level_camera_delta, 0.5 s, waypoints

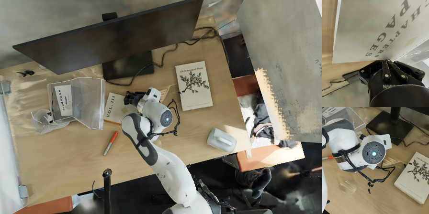R -176 1380 186, -56 73 40, -83 -43 -37, 0. Camera 1408, -1 100 9, 100 1 0

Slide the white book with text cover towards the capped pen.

R498475502494500500532
